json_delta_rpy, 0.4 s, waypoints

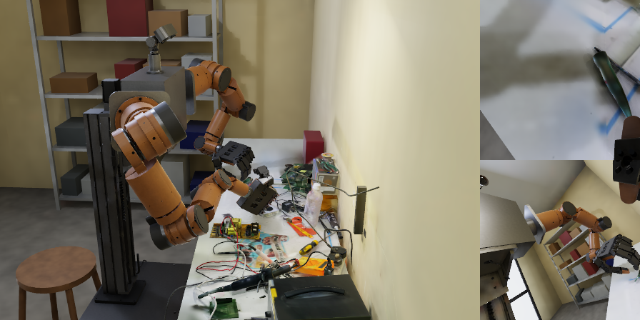R 311 58 209, -39 84 38, -3 -42 91, 55, tips -96 -73 149, -106 -128 153, -83 -147 151, -37 -90 43, -19 -109 35. L 204 421 44, 19 6 -98, 98 -3 19, 29, tips -94 79 144, -90 107 148, -65 121 141, -37 90 42, -18 109 35. Camera 435 -1776 951, -10 93 -34, 99 11 0

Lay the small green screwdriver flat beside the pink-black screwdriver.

{"right": {"position": {"x": 0.1, "y": -0.2, "z": -0.1}, "grip": 0.36, "thumb": {"thumb_x": 0.0, "thumb_y": -0.1, "thumb_z": -0.1}, "index": {"index_x": -0.4, "index_y": -0.5, "index_z": 0.0}, "ring": {"ring_x": -0.1, "ring_y": -0.2, "ring_z": 0.1}, "little": {"little_x": -0.5, "little_y": -0.4, "little_z": -0.7}}, "left": {"position": {"x": -0.3, "y": 0.1, "z": 4.6}, "thumb": {"thumb_x": 0.1, "thumb_y": 0.1, "thumb_z": -0.1}, "middle": {"middle_x": -0.2, "middle_y": 0.3, "middle_z": 0.1}, "ring": {"ring_x": 0.0, "ring_y": 0.2, "ring_z": 0.5}, "little": {"little_x": -0.3, "little_y": 0.3, "little_z": -0.3}}}
